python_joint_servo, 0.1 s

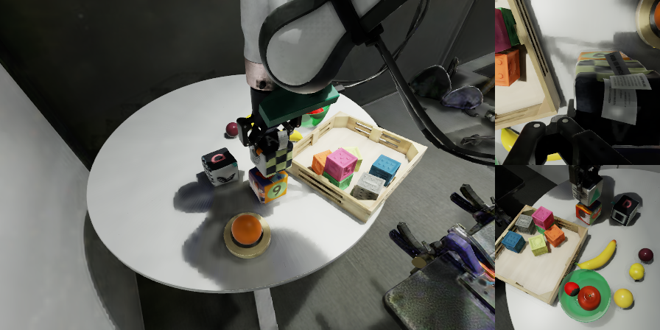R joints 30 23 1 -113 -2 137 35, 530 322 169, 2 -1 -100, 3 100 -1, 76. Camera 164 528 547, 65 -25 -72, -44 -89 -9
arm.servo_j([0.529, 0.398, 0.020, -1.967, -0.032, 2.387, 0.617])
arm.gripper.move(0.076)

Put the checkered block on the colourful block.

arm.servo_j([0.516, 0.459, 0.032, -1.894, -0.026, 2.358, 0.557])
arm.gripper.move(0.035)
